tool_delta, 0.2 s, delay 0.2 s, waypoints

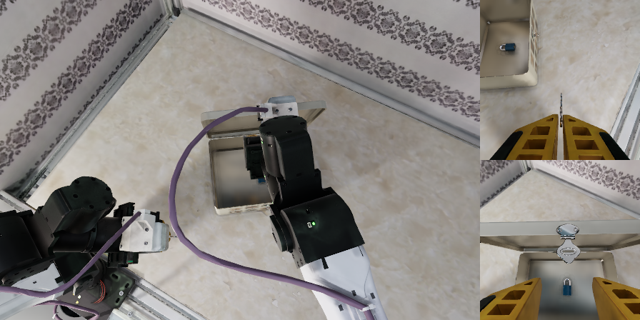R 55 511 225, -10 66 75, 99 0 12, 42. L -137 583 59, 71 70 3, 3 1 -100, 1. Camera 752, 1 94 34, 100 -1 0

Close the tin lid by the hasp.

R504501502499500501501 L500500500500501500499
